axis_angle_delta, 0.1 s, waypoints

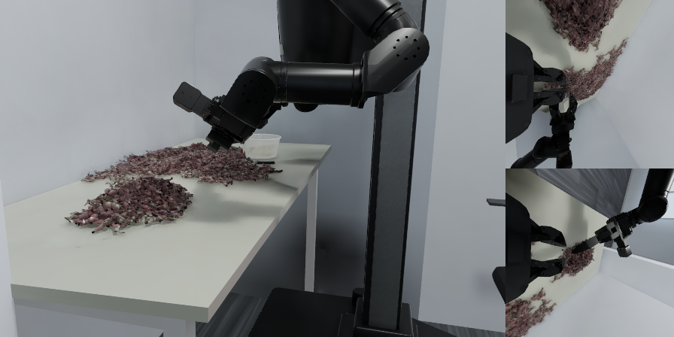R 228 84 134, 32 86 -39, 93 -20 31, 28. L 233 130 131, 47 -82 -32, -38 -51 77, 10. Camera -164 1203 304, 26 -94 -21, -96 -27 1

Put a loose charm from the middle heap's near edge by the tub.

right position: -2.7 -6.9 -2.8; rotation: -0.82 0.44 0.36 20.3; gripper: 2.9
left position: 5.4 9.3 -1.1; rotation: 0.51 0.84 0.19 8.0; gripper: 0.0
